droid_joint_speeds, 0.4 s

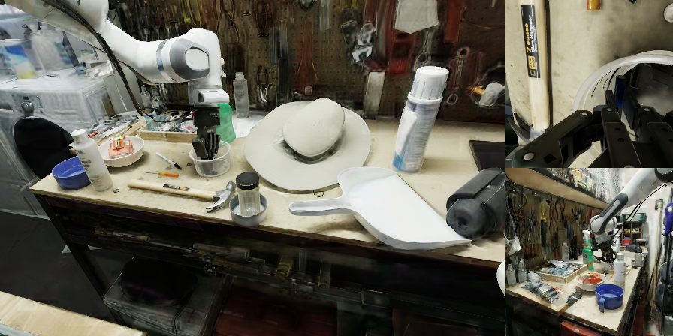R joints -25 34 1 -92 -13 109 71, 531 -290 25, -37 -4 -93, 93 -1 -37, 15. Camera -53 -614 453, 79 26 -56, 27 -96 -6

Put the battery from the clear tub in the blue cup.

[0.00, 0.00, 0.00, 0.00, 0.00, 0.00, 0.00, 0.83]
